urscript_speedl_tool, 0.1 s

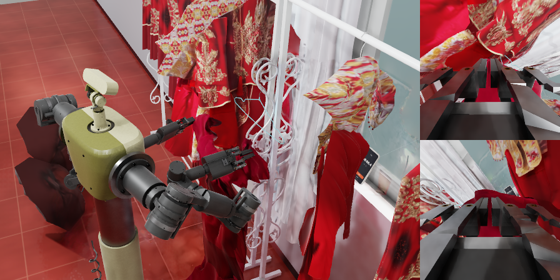R 161 1086 1489, 86 0 51, 39 63 -67, 6. L -91 1132 1810, 68 6 74, 40 -86 -30, 6. Base. Camera 2298, 0 56 83, 100 0 0

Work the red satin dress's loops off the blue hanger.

speedl(in_tool([-0.013, 0.023, 0.043, -0.10, 0.02, 0.28]), a=5) # right
rq_move(255) # right
speedl(in_tool([-0.013, -0.023, 0.063, 0.01, -0.03, -0.07]), a=5) # left
rq_move(255) # left
set_base([0.000, 0.000, 0.00])
